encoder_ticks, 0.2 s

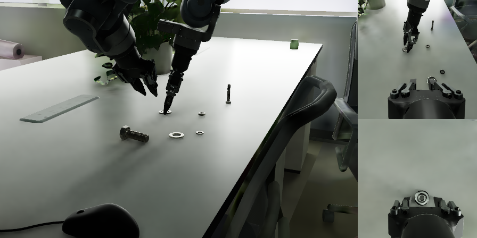R joints 34 65 -100 79 133 -28 26, 582 -110 13, 27 10 -96, 34 -94 -1, 53. L joints -37 -44 98 -76 -63 -6 51, 519 120 119, -1 -70 -71, -100 1 0, 27. Camera 101 953 355, 36 -88 -31, -92 -38 0
2431,2788,910,2949,3563,1727,2346,53,1632,1543,3164,1186,1326,1974,2628,27

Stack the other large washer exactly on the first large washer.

2446,2804,875,2947,3580,1743,2328,52,1632,1543,3164,1186,1326,1974,2628,27
